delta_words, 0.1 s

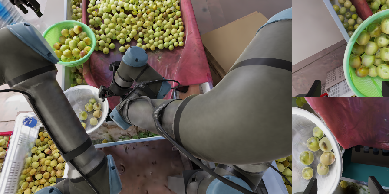R -154 743 307, -40 91 -12, 91 41 11, 77. L -528 600 687, 12 99 -5, 91 -13 -38, 88. Camera 915, 0 92 40, 100 0 0

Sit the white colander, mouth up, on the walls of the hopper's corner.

R right 12 up 31 away 4 tipleft 1 open 10 L tipaway 0 close 1
